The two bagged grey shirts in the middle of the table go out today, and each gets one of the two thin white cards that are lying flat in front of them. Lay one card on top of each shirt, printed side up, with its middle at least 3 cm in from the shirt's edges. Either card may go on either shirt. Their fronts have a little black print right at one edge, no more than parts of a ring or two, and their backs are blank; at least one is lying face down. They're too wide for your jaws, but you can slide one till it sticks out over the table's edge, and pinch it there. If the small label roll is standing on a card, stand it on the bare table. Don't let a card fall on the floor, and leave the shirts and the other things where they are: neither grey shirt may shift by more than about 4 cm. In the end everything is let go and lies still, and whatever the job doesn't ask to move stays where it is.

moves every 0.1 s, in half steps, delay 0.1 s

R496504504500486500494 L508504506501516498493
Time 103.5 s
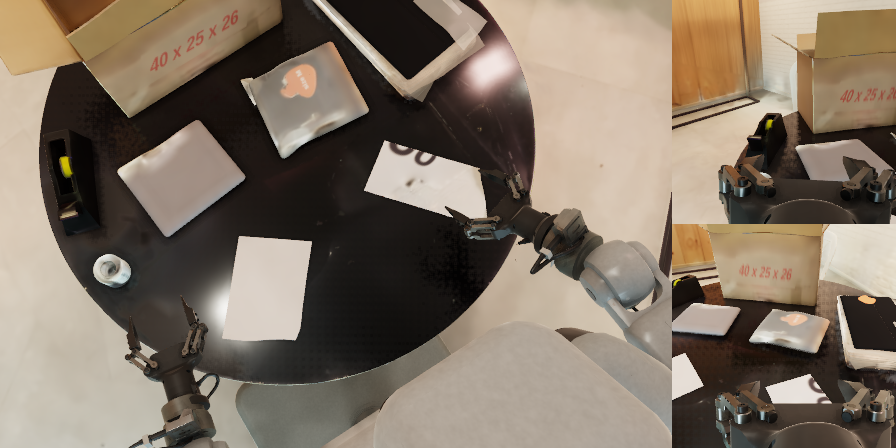C576 R554777336440555558568498573090e646713215 L423779286461528588592502540090e488757139

R489508508497474501494 L514508512499530497494
R488514519496462498486 L511514514496540498487
R482514522498454499489 L519516520497548496490
R481518529498450499483 L518522522495552497483
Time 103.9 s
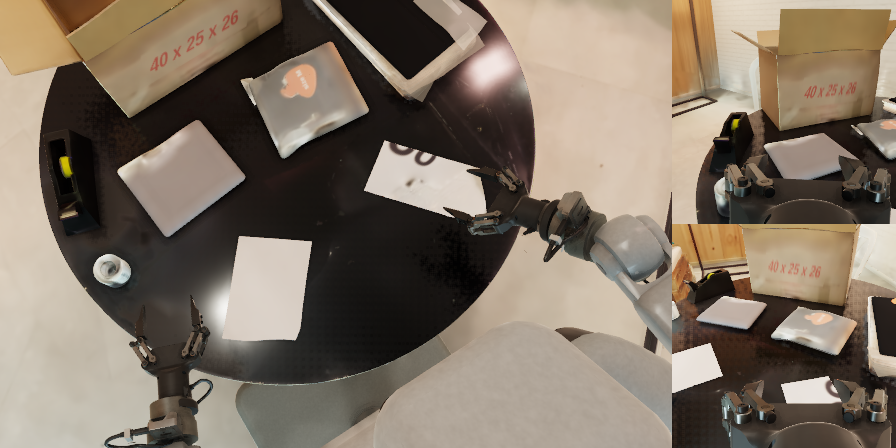C576 R551779337427556539547501588076e652712231 L430781289490529595599499511076e471755139

R480524532496448498489 L521526526490554497488
R475530537496444494483 L526532533487558498483
R469536536495440493488 L533538536486560497488
R463546544496436489483 L540546542482562500484
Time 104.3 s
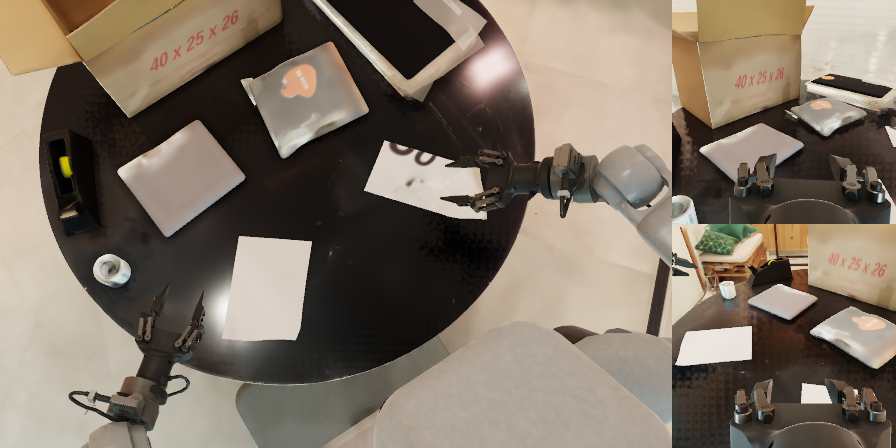C576 R547784341419557510515504599060e654709260 L437786295526536590596496473059e448754146

R462556550495432487489 L546552547480566504490
R459564551497436483490 L556564559476570508490
R475554541501456480495 L531542542486540506495
R468572542501446476500 L537540547485540508500
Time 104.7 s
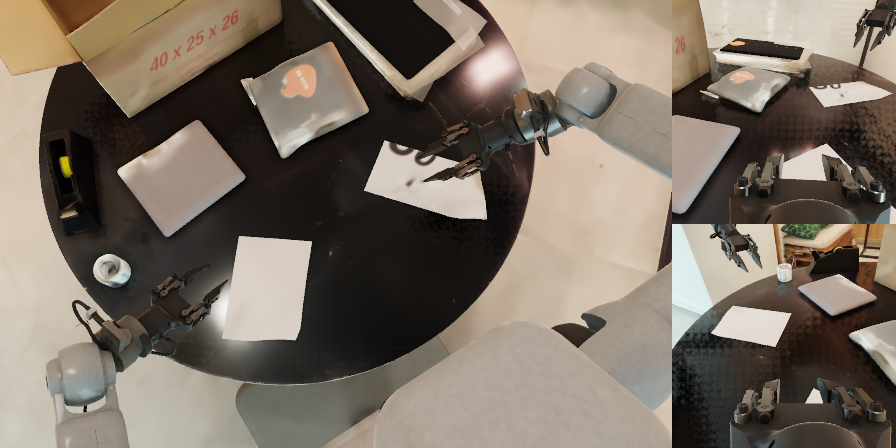C576 R538792349424560477475506597044e638693307 L448796303561548563575492434044e426755173

R458588544501444476500 L561566552475550519500
R448604550505448471500 L572564576475548528500
R449594540507460477500 L564564565477536529500
R454586540509468482500 L557564557482530527500e499476633
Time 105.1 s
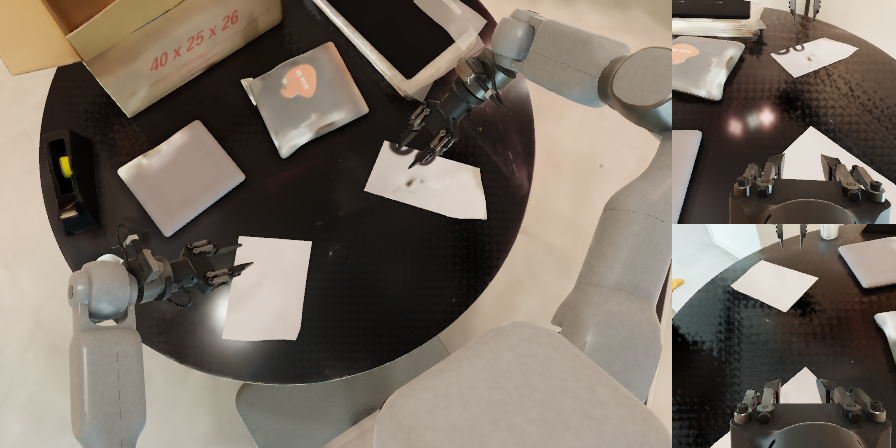C576 R531808359446571456445510583043e602688334 L460809314568566533552489415043e421755202

R462576532505476489500 L546566543488524519500e503476606
R464570527503482495500e413590509 L536566536493520514500
R475558519500488496500e438582499 L522558522494512508500
R480548513501492498500 L516544517496508503500
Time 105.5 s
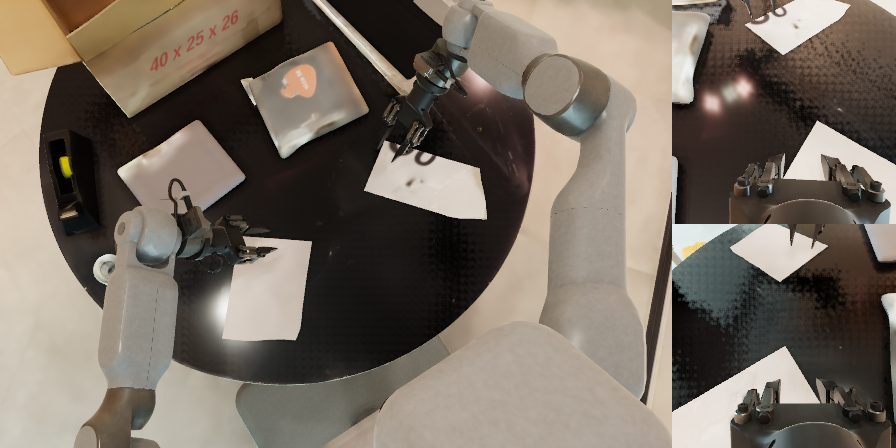C576 R524823366459576450433512573043e581703339 L471823324563576516537488408043e424752223

R488526507 L501526507
R496510500 L499510502e494490508
Le491490505
L496500500
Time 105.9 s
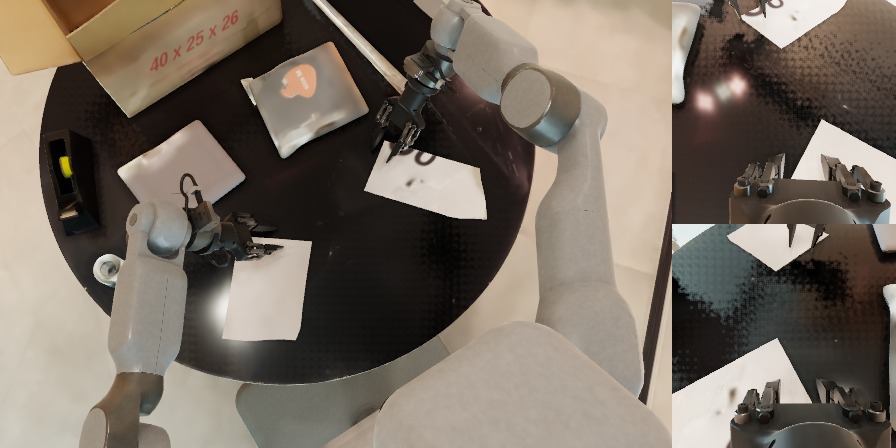C576 R523826367460577450432512572043e576709339 L472826324563576514536487408043e425752227

hold
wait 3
R496504498 L498504499
R495510497 L498508495500502500500
R495510497 L499512493
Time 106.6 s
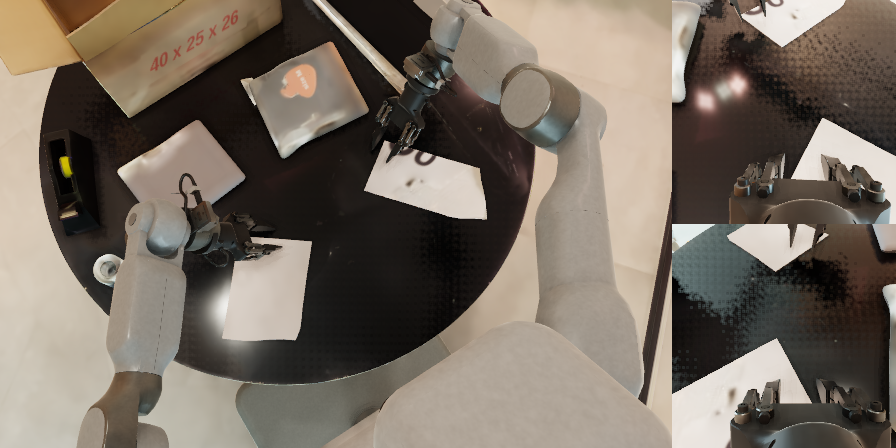C576 R522826367460577450432511572043e576709339 L471826324563577514536488407043e425751228

R496512498 L500514496
R498512499 L502516496e492492503
R499510497 L504512497e490488502
R498510499 L498514495
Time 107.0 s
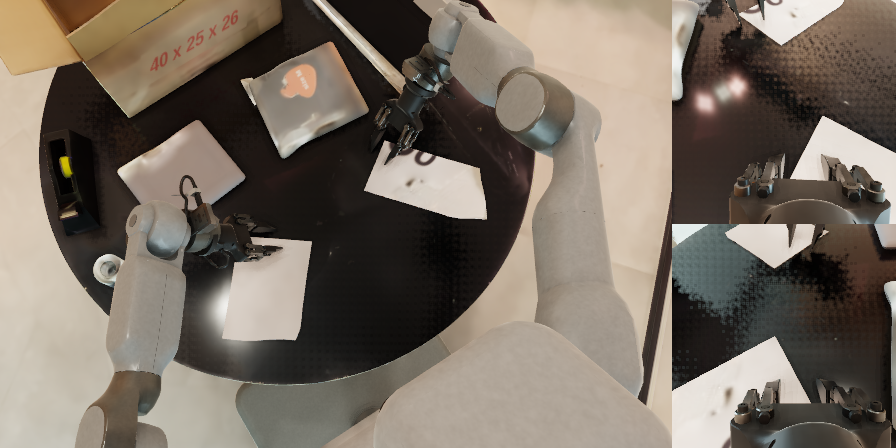C576 R522828367460577450432511572043e575711339 L471828324563576514535488407043e424751228

R501514498 L496518496
R500500500 L500500500500500500500
R500500500 L500500500
hold
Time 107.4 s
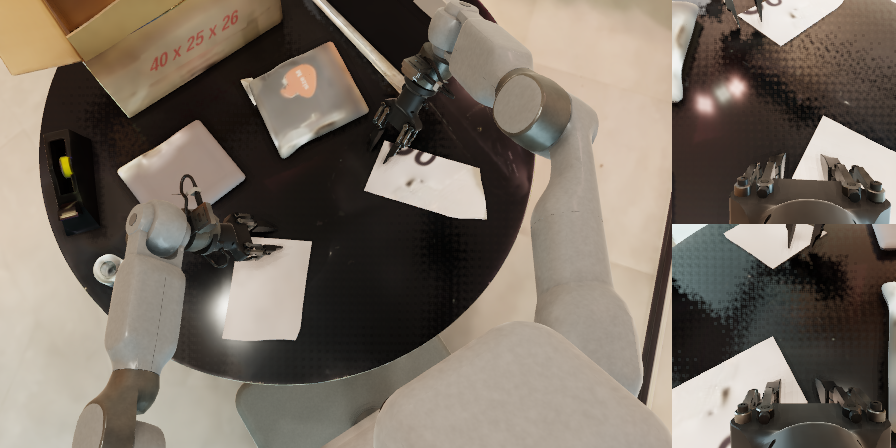C576 R521828367460577450432511572042e575712338 L471828325564576514535488407042e424750228

hold
hold
hold
R509502495 L500502491
R518502491 L500502482499498502500
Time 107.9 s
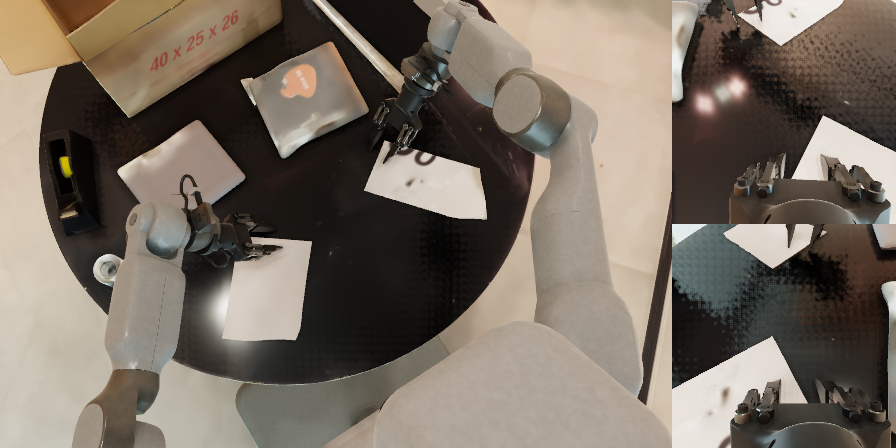C576 R521828368460577450432511572042e575712338 L471828324563576514535488407042e423750228

R529502487 L500502473
R537502485 L502502468
R548502484 L500502460e478494467
R558502482 L499500453e476492459
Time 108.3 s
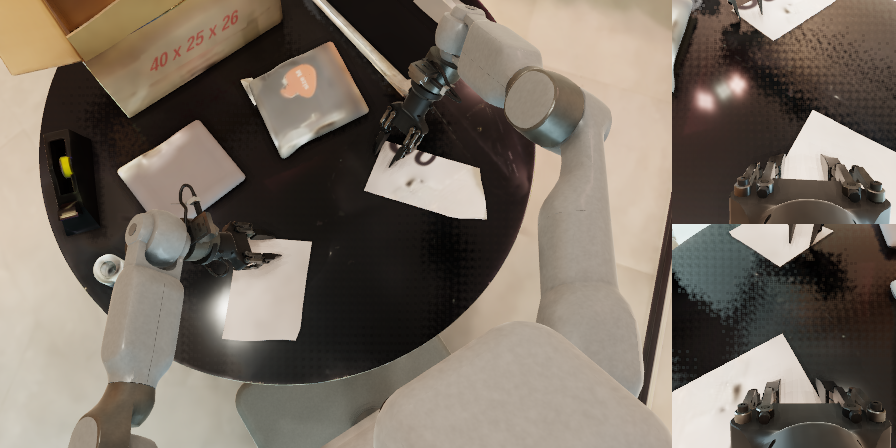C576 R525828365459576450432511572042e579709339 L471828319563576515536489407042e421750223

R566502479e561486494 L497502443
R568502475e565488490 L501502438
R568502475 L501500436
R569502474 L499500435
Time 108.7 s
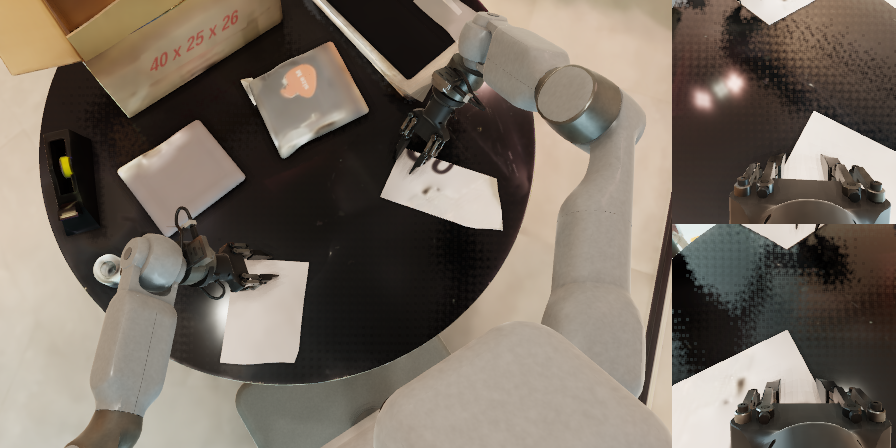C576 R536828361459577450431511572042e589706338 L469828309563577515536489407042e417749212

R570504472 L501502436
R570504472 L501502438
R565502472e559494480 L501500443
R561504472e557498479 L501500445
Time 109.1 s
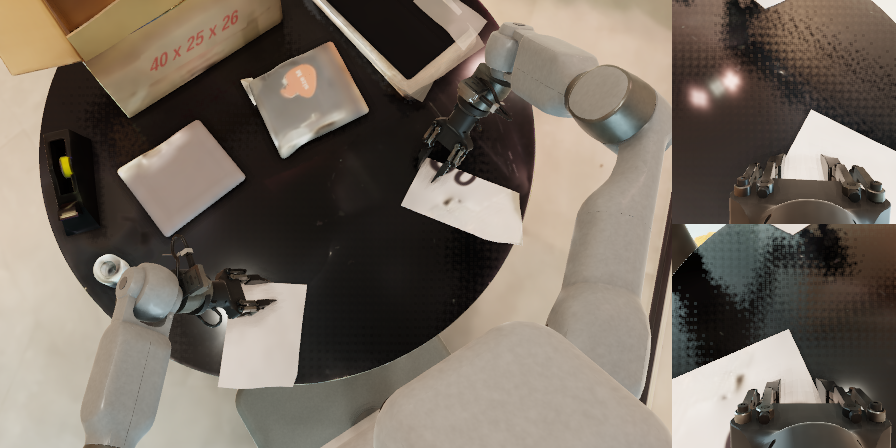C576 R547828357459577450431510572042e598703336 L468828297563577515536489407042e413747201

R536482482 L502478468
R518460491 L504454488
R504452502506522505500 L498444472529498492494
R503456504510544512500 L488446443556494485494
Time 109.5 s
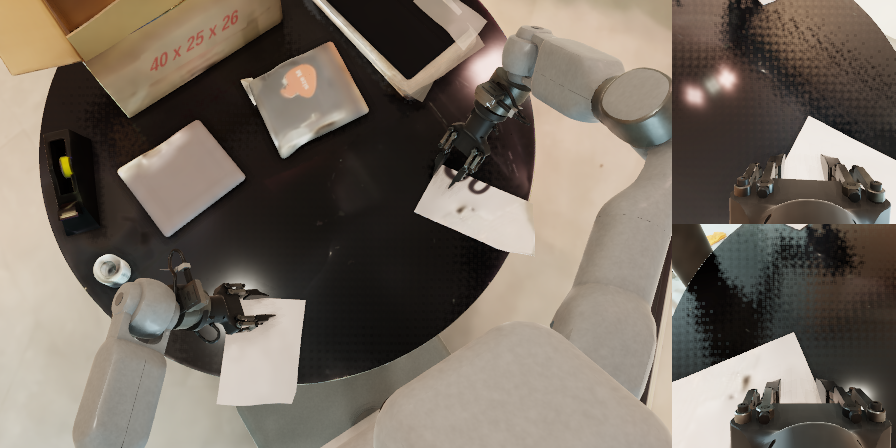C576 R553824354459577451433511574042e610699331 L468822291563575518536492407041e411743191

R517466493515560514495e651470398 L484470396572498493495
R518476491522566515495e656482369 L492474398583500503500
R509478487512540512500 L506486425547502501500
R520478481529534510500 L502492428547500514500
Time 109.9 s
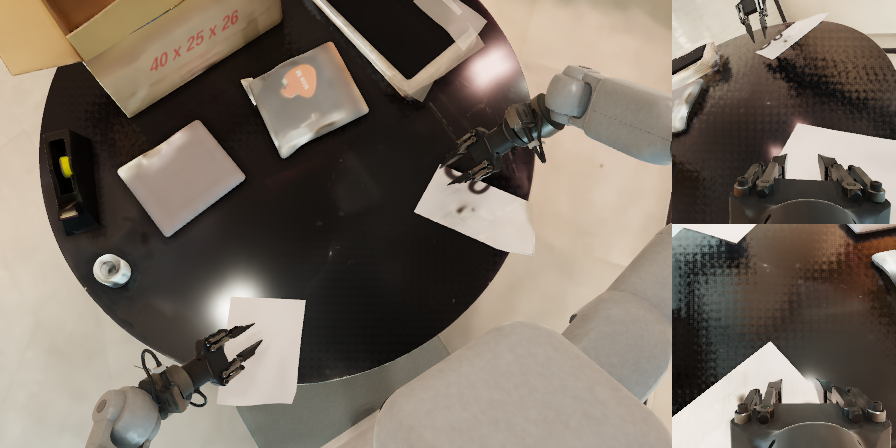C576 R555820353440577480466497594038e634694312 L464816275564556553537537415036e410727160

R529478487555544507500 L487480427579498530500
R555474447569524505500 L489492377583496543500e509418437
R575478430579500494500 L491492364584494550500e514444449
R549488451545500495500 L503486385564498538500e512464466
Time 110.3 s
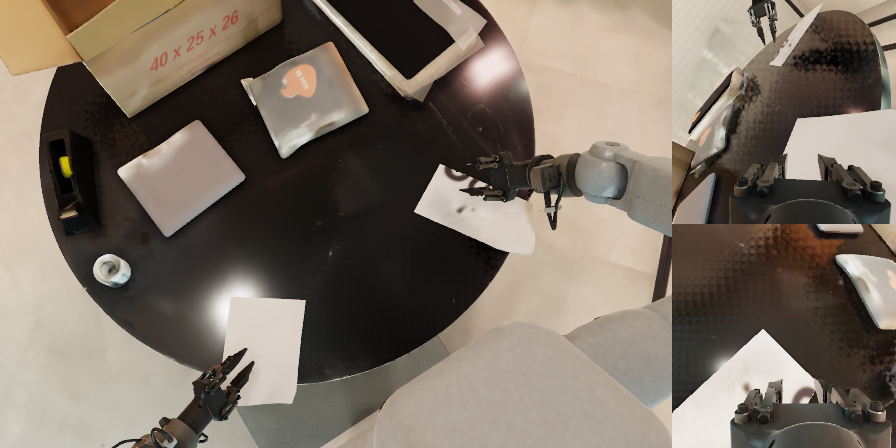C576 R565815349439573530479448583038e653693281 L458816262549540577526578443036e412716149

R561496439537492494500 L504494370561496543500e518486469
R586492438563478486500 L492520367555488552500
R613508406555484496500 L492558398536488536500
R616514405543488508500 L492574436526490520500
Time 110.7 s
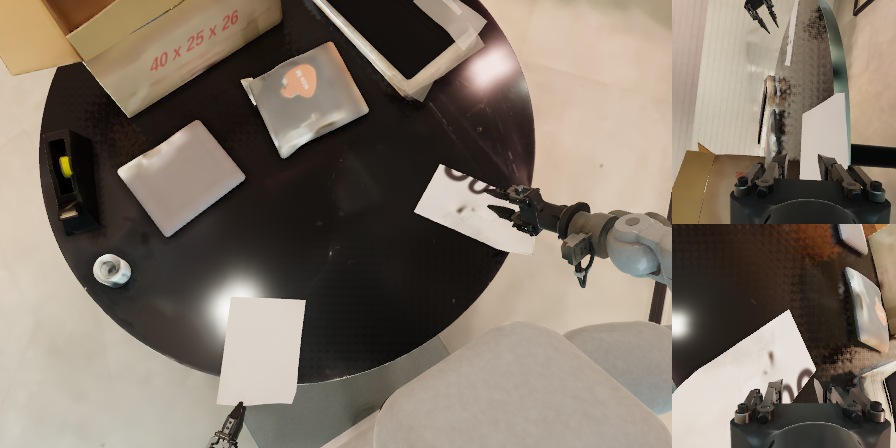C576 R578813337436560548469423555038e658692261 L458818240535519592499598480036e417719144

R613522420539492512500 L487568476515494510500
R607524428539496515500 L493562496505498503500
R594530435538498519500 L489530508
R587534440537500520500 L494512504
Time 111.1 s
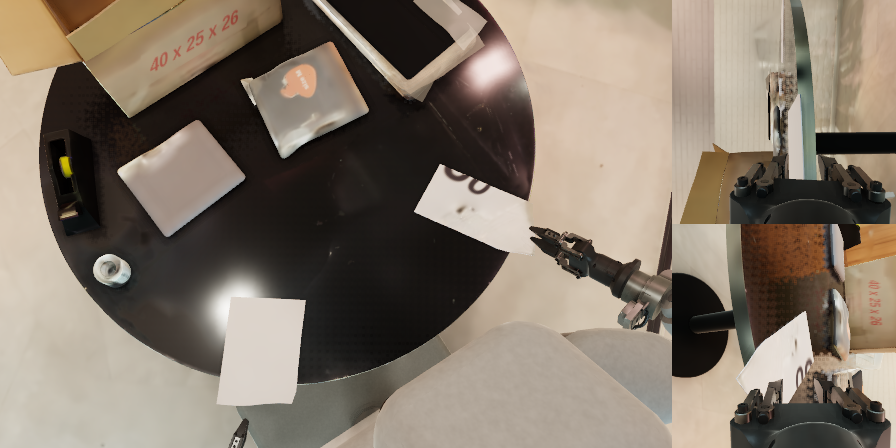C576 R597815322428539557474408530038e657700249 L457828237532513594496599488036e425731142

R559550462533502523500 L496502500
R534566481527504522500e435676459
R505562503517504515500e436644471
R497554516509506509500
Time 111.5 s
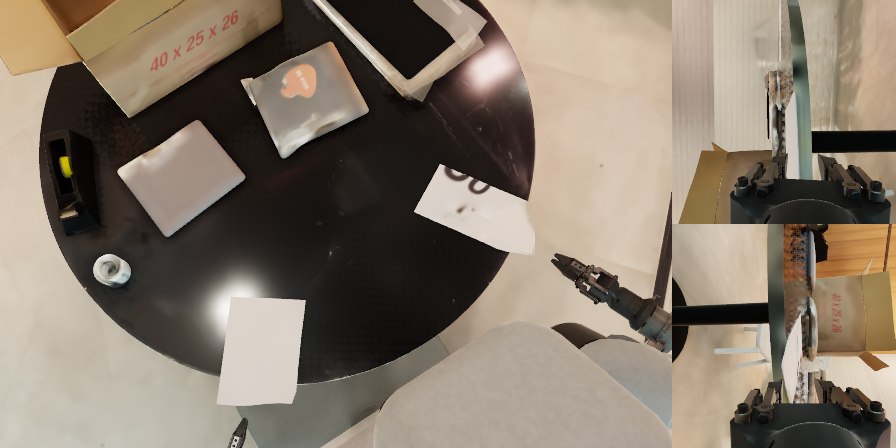C576 R607823314423516561488401510038e650726241 L457829237532513594496599488036e426732142

R494526513504502506500
R496510507
Re495506493
Re495504491
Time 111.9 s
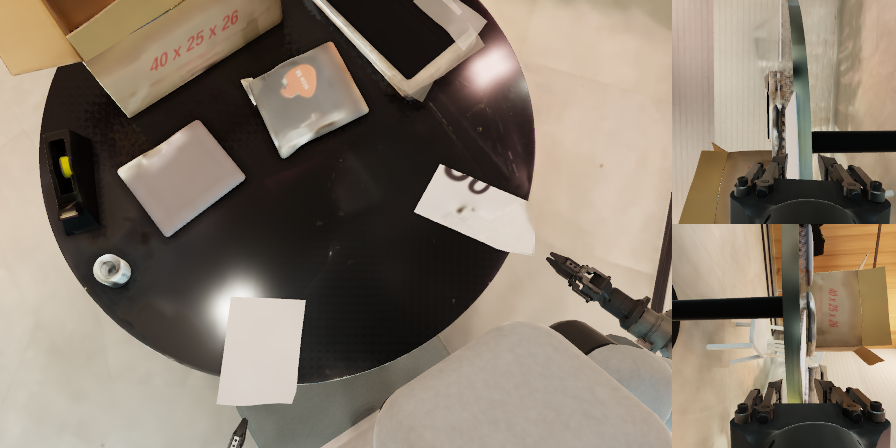C576 R607828316423512563491401508038e644737241 L457829237532513594496599488036e425732143

hold
hold
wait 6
R481498502 L492498516500502500500
R463496506 L484496532500506500500
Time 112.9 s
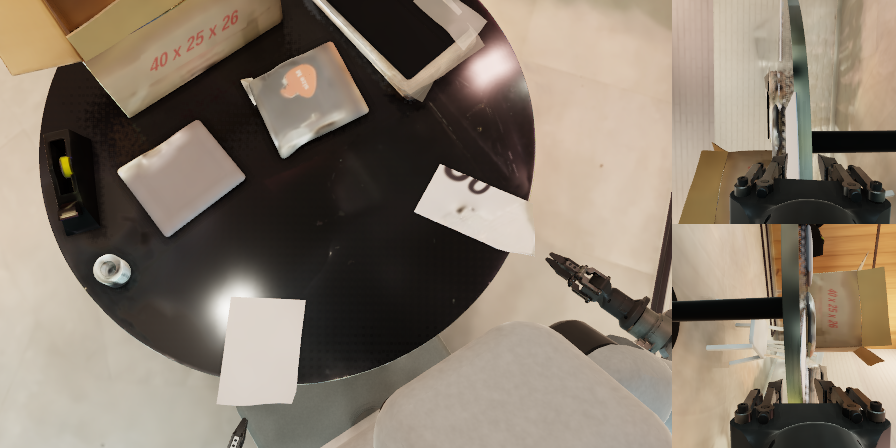C576 R606829316423512563491401508038e644738239 L457829238532513594496599488036e425732143

R454494515501500498489 L489496546502504501490
R455496523501500498489e490506475 L499498551502500501490
R463494529502500501481e487514480 L519498543501500498482
R472494533503502504486 L524496537501500498487
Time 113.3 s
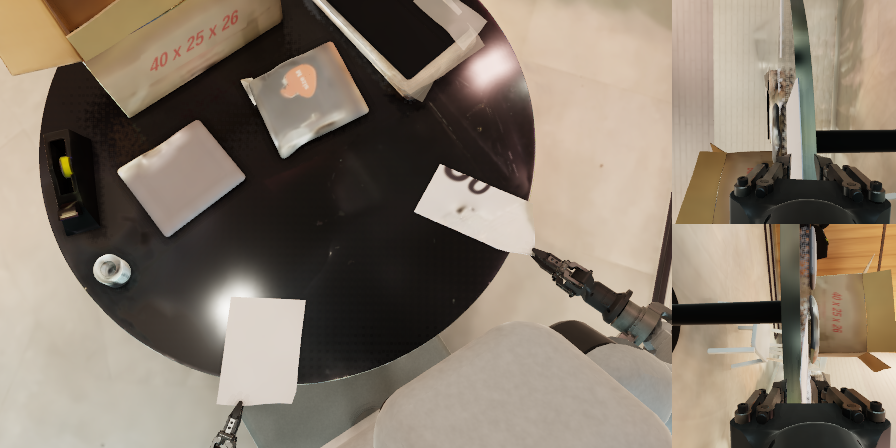C576 R598829319423513562490401508027e644737237 L455829246534512593496599488025e425734145

R483496521502500501476 L515498519500500500477
R494496508500500500483 L508496506502502501483
R502498501500502500492 L502500501500502500493
R504504497 L501504498
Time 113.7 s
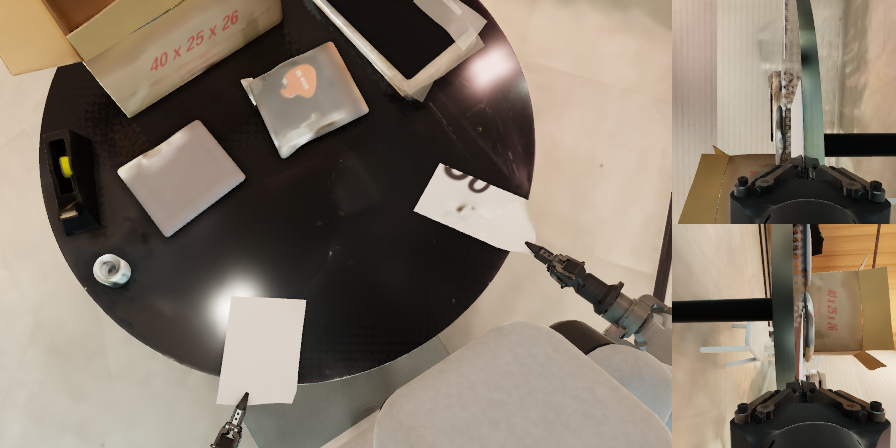C576 R595827323423511563492401507004e643739236 L458827250534511593496599490003e425736146

R504506497 L500506496
R504506497 L500506496
R499480502502500501497 L502482501502500501498
R496456504503500504497 L504456504504500500498
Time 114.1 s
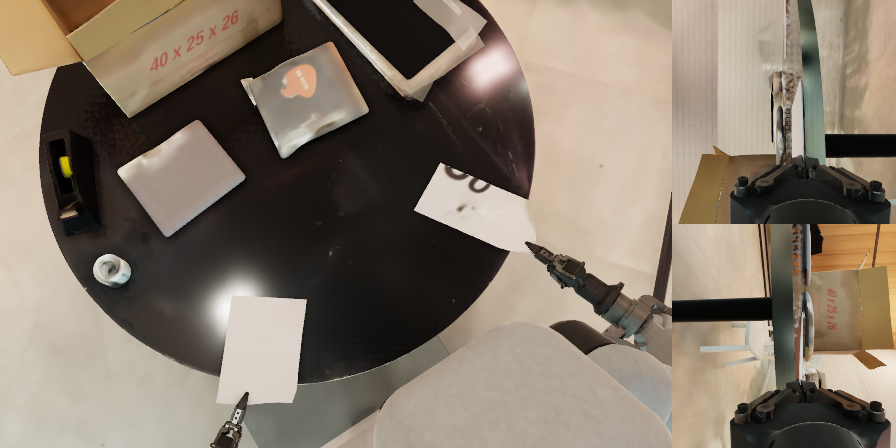C576 R595827323423511563492401507003e643738236 L458827250535511593496599490003e425735146

R480428514504498504498 L511428523506500496498
R465412525504498504500 L518412540506500496499
R454414535504498504500 L524412556508500497499
R450428538 L528426561506500496499
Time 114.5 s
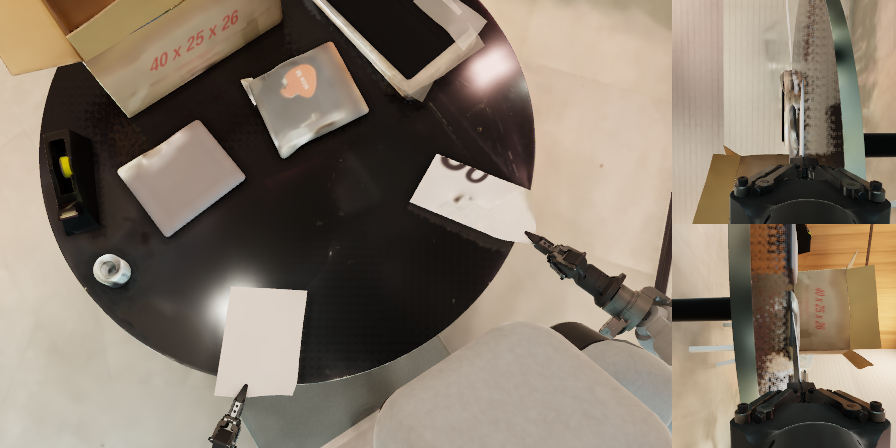C576 R591815327423509564493400505002e646731233 L459815255534509593496600492002e421729145

R466456523 L519456538
R485476508 L507476517
R497494501 L500492504
R499494502 L501492503
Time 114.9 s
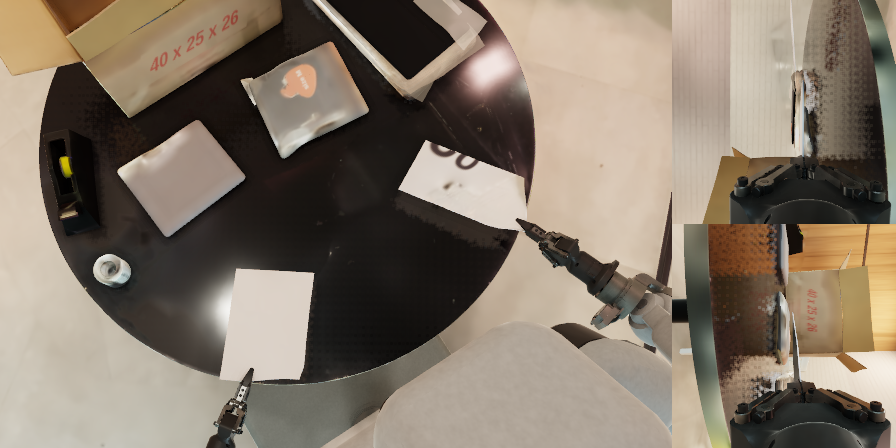C576 R586808330423508563494400505002e648727232 L462808261534507594498600493002e420727145

R499492502 L501492503
R499492502 L501494503
R499494502 L499496502
hold
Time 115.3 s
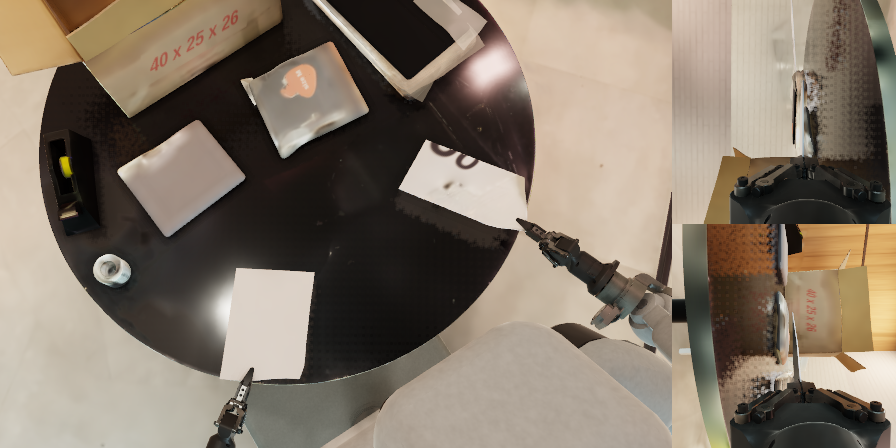C576 R586808330423508563494400504002e648727232 L462808261534507594498600494002e420727145

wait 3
R487494509 L497486510494496486499
R473490518 L493472519488492470499
R458484526501500503499 L494454530484490450499
R450482533 L493448537480486437499
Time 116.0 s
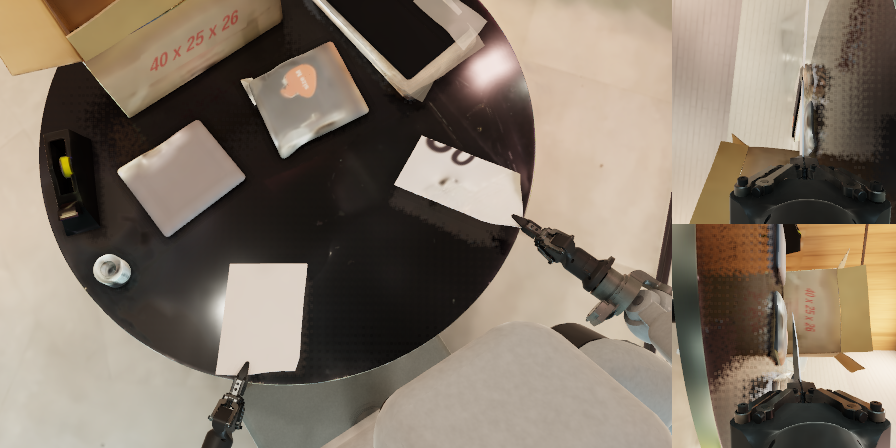C576 R582806332423507563494400504002e648727233 L460804265531507595515598488002e418725145

R438480541 L490444542481484430499
R431478546502496501499 L491444545482484424499
R424476550 L491454545483484422499
R422478551 L490462547486484424499
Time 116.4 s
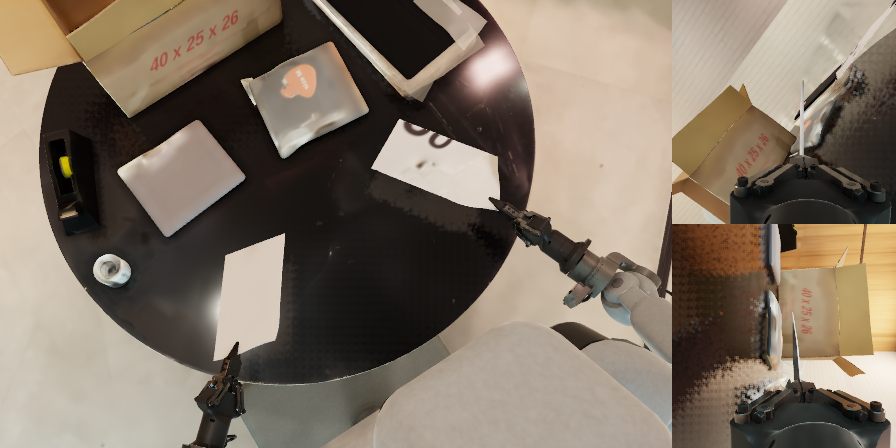C576 R571803341422507563495400504002e647730235 L457794273522508597565573480002e416721146

R419482547 L491472545488484425499
R419484547501496503499 L490476544489484423499
R419488547e486536542 L490478544491484422499
R420490550 L490480542493484423499e513530502
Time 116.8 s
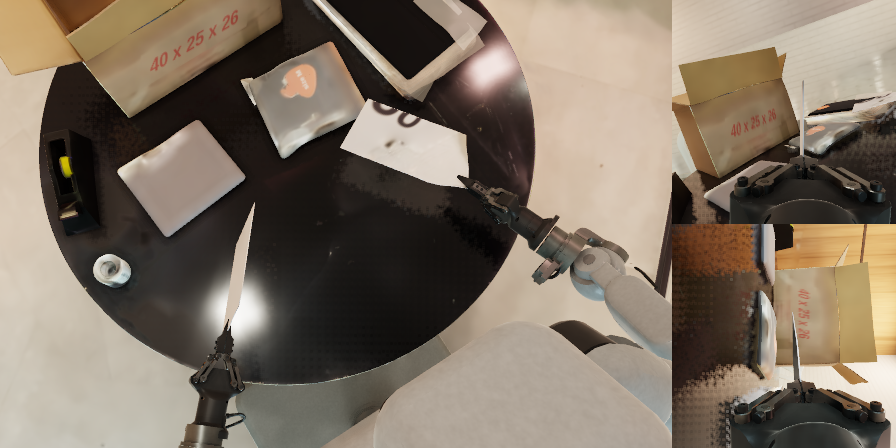C576 R555801351422506562495400504002e644737240 L453789283513508599596523486002e416723147

R419494547 L492486543493482423499e520536501
R420494550502496501499 L487486545496482422499
R423496547500496500499 L489490546500482422499
R429502545 L482492549502480423499
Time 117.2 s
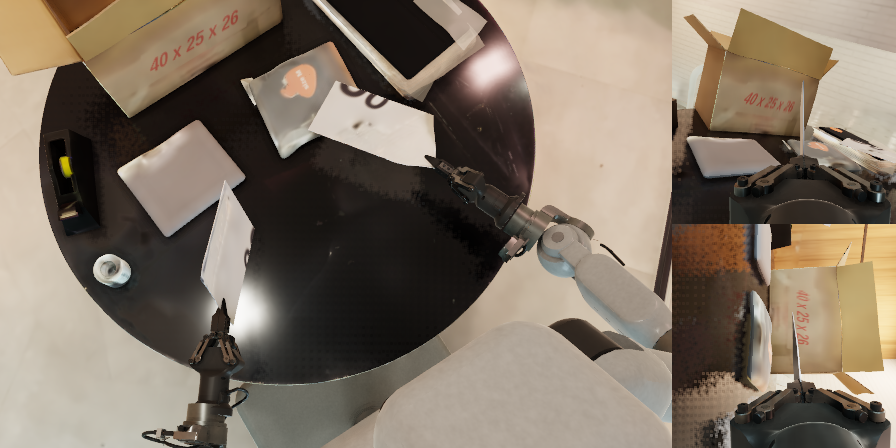C576 R540800361421506561495400504002e640745248 L450787292503508600593464500002e419730148

R436504540498498499499 L483502548501482425499e544562502
R439506539 L481506547503482426499e554566500
R442506536498498499499 L479514543505480427499
R444508533497498496499 L481520542507482428499
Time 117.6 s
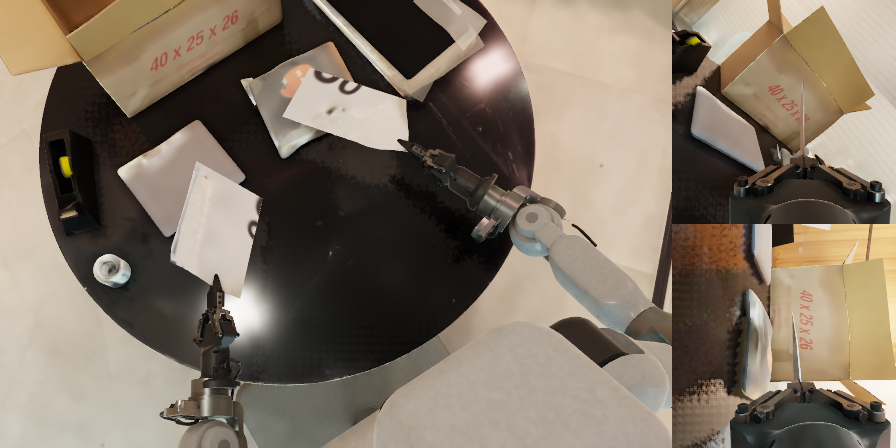C576 R528801369420508560493400505002e634752255 L447787302493507600558419510002e427742150

R449510531e453544510 L476526553508480430499
R452508530e445548504 L471532564510476434499
R458510531 L470546570507472454499e587588554
R459510529498500499499 L468562569501472471499e585582567
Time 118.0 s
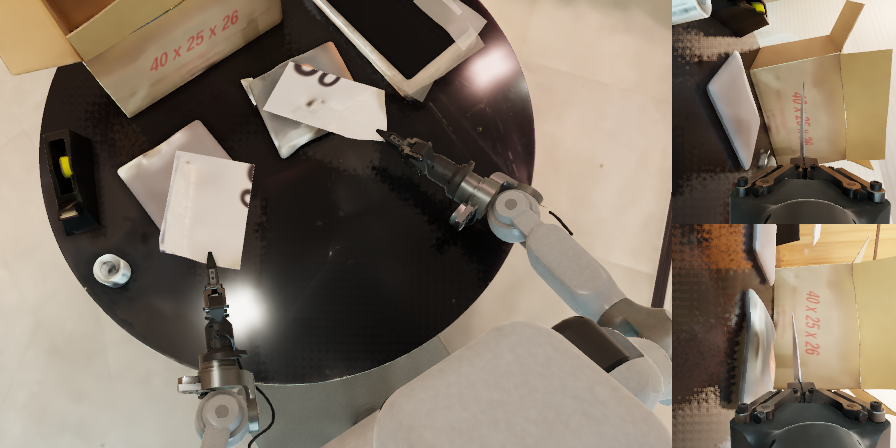C576 R518803375420510559492401506002e626760259 L442792313481507598511401509002e440757157

R460514523 L471566559497476483499
R463512520e449534504 L473566549495482491499
R470520516e445536495 L481560542496490496499
R478522518 L486556538497494496499
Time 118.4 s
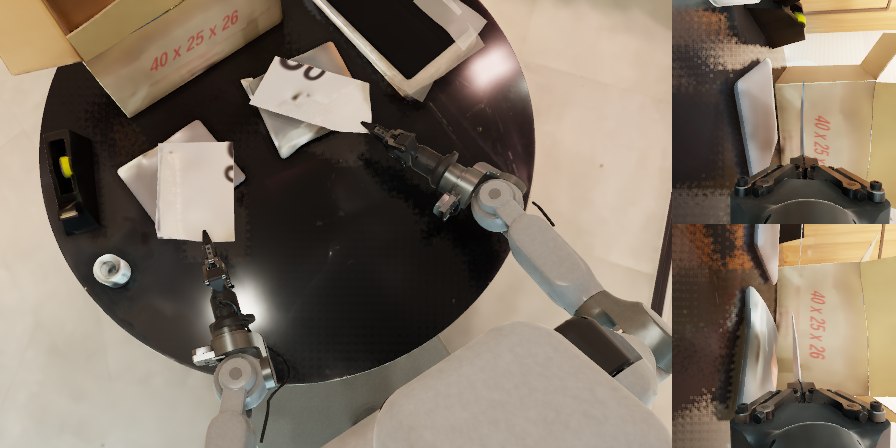C576 R511806379419511558490401506002e618765262 L437804325468511594498401511002e452769169

R482522514 L487546531
R482522509 L490542529
R484522505e462520497 L492536525
R485520504e461520494 L494530522
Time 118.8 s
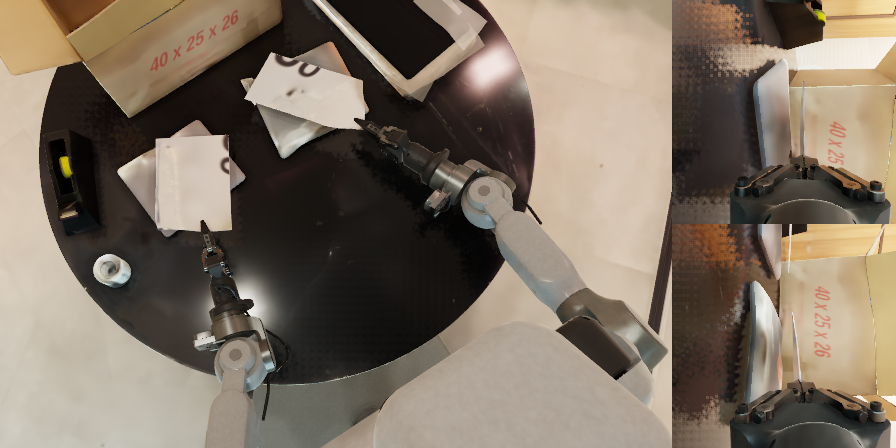C576 R507810382419511558490401506002e612769262 L434813333466512593496401511002e455773178

R493510505 L499520511
R496504503 L501508503
L504504500
L504502500
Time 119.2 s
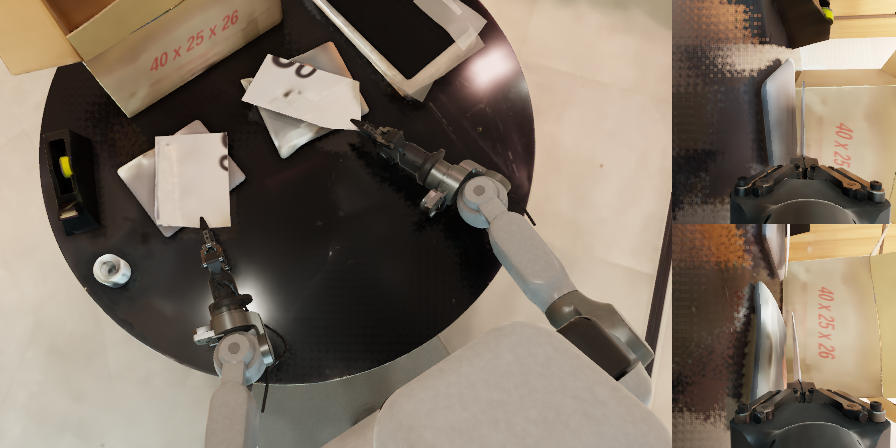C576 R507812383420511559491401507002e608771262 L433815334466512593496401512002e455773181

L504502500
L504502500
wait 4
R500514500497500496514 L500510500496500498514
R500526500495500493509 L500520500492500498509
R499530497491500487520 L500524500485500495520
R499526497486500482514 L498520499479500492514
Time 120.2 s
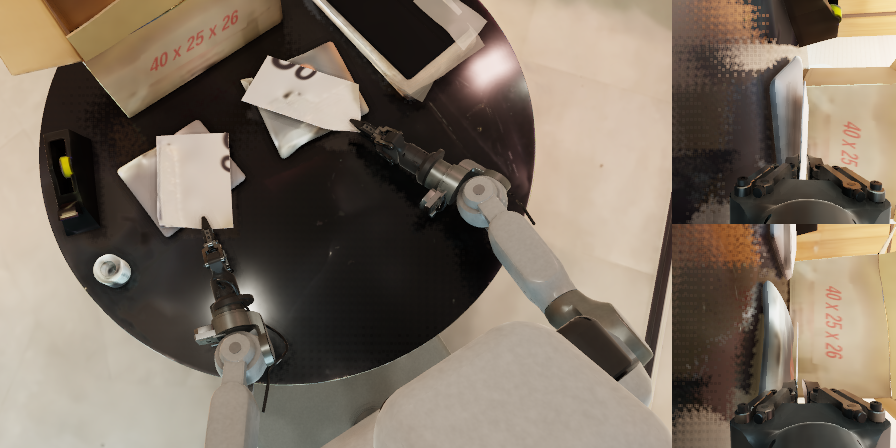C576 R507817383421518558485402511014e608771262 L434820334467520592494402518014e454773181

R498514499487500485520e498502495 L497508501481500493519
R502508501489500486513e496502496 L498502504485500495512
R512504490494500490507 L504500488492500498507
R522496482 L508494475
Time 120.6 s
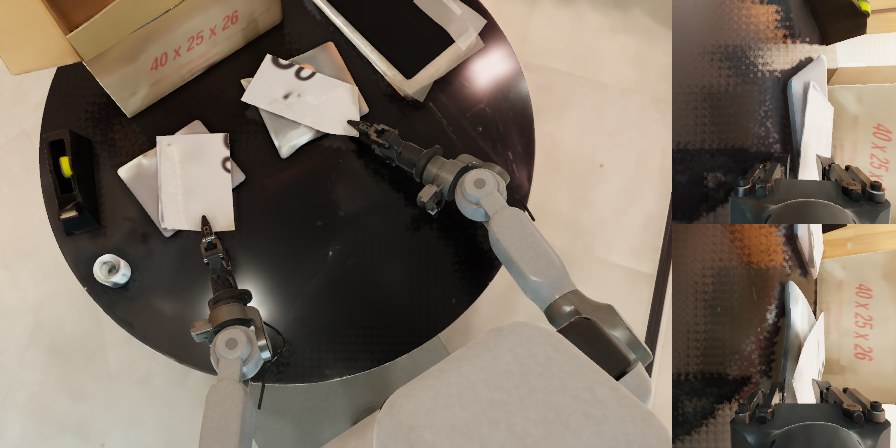C576 R507818383423530556476405518034e609770261 L434821333468531590490405529033e452772179

R538504472 L514500458496500498500
R545504468497500496500 L518500451
R547484463497500496507 L519480447496500498506e510488447
R548466461497500496507 L520464445496498500506e509484442
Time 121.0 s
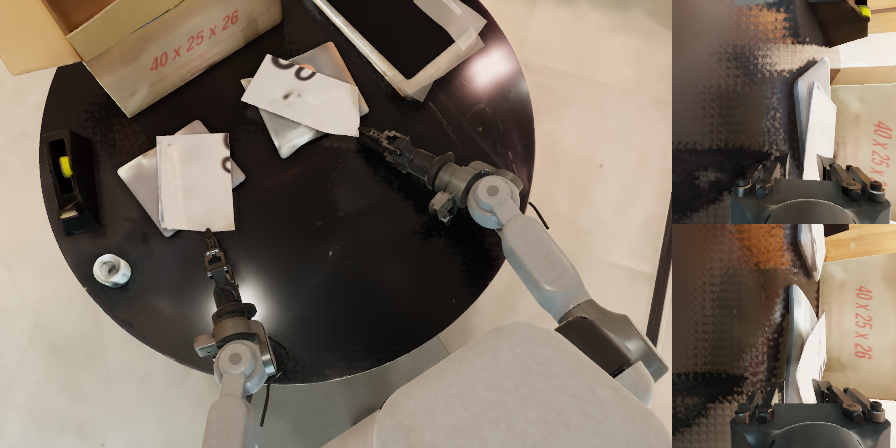C576 R514818378423531556475405519034e614768256 L437822325469533589489406531034e452770173

R556446463497498496520e569454469 L512436444500498500519
R563432467499498497516e578444474 L512422439500502500517
R569428478502496496531 L497418438500504500532
R571432483499492497524 L492416440503506499524
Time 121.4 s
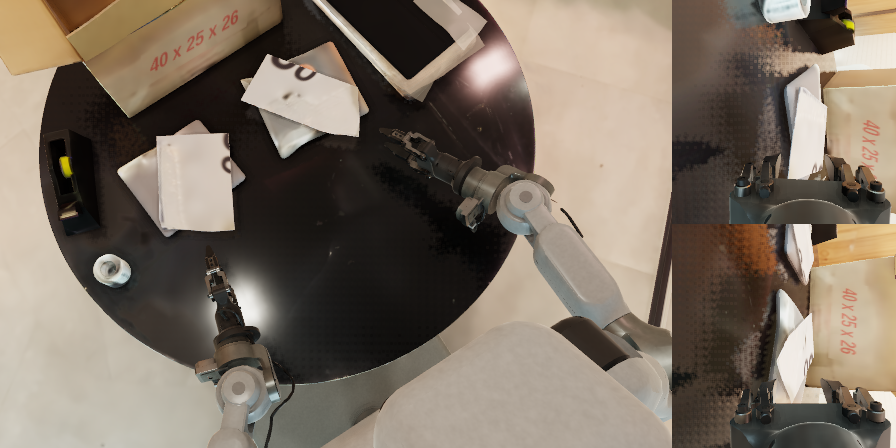C576 R524806371423532555474405520057e626760251 L440810313469535588489406533056e450764160

R559446493499492497528e564438509 L485432453502506501528e477454442
R547458503502494496517e557440519 L485448466500506500517e485462457
R524482501502496496510 L488470483500502500510
R508496497 L494488495
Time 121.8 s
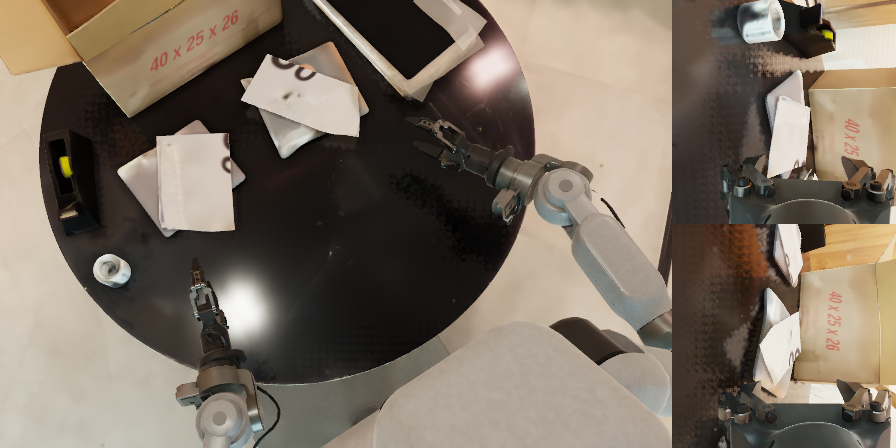C576 R535795371421533552473405518088e636750251 L437799305473535590490406533088e445756150

R500502496
hold
hold
hold
